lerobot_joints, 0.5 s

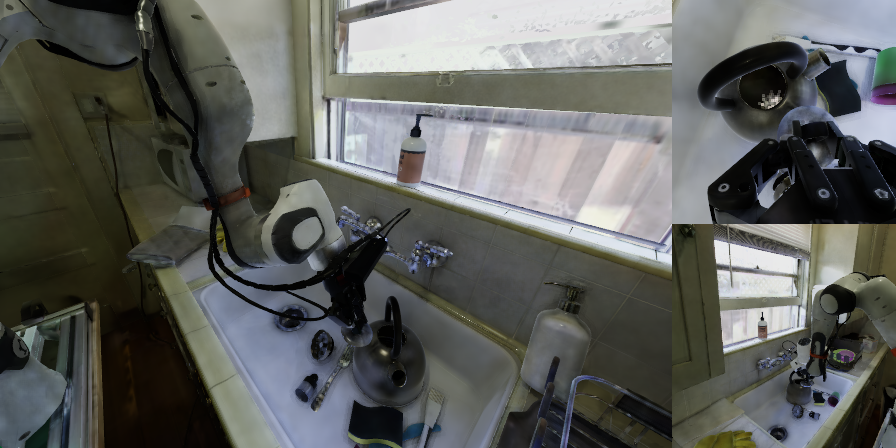R joints 17 39 -34 -130 -24 178 -93, 545 -196 31, 17 -39 -90, -94 -35 -3, 31. Camera 236 -464 501, 58 67 -46, 76 -65 2
{"j1.pos": 17.5, "j2.pos": 38.9, "j3.pos": -33.5, "j4.pos": -129.7, "j5.pos": -24.3, "j6.pos": 178.1, "j7.pos": -93.4, "grip.pos": 35}

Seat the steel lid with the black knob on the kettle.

{"j1.pos": 22.3, "j2.pos": 45.2, "j3.pos": -39.3, "j4.pos": -129.2, "j5.pos": -29.5, "j6.pos": 190.0, "j7.pos": -98.3, "grip.pos": 0}
